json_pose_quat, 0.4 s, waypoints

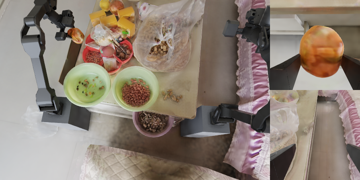R 358 -423 748, 79 -1 -62, -2 -100 -1, 86. L 481 422 449, 4 -36 -93, -99 9 -8, 62. Camera -164 9 1386, 30 1 -95, 6 -100 1
{"right": {"position": [0.358, -0.423, 0.748], "rotation": [0.001, -0.899, 0.011, -0.437], "gripper": 0.086}, "left": {"position": [0.481, 0.422, 0.449], "rotation": [0.108, 0.656, -0.732, 0.152], "gripper": 0.062}}

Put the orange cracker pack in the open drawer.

{"left": {"position": [0.470, 0.393, 0.275], "rotation": [0.139, 0.653, -0.735, 0.120], "gripper": 0.056}}
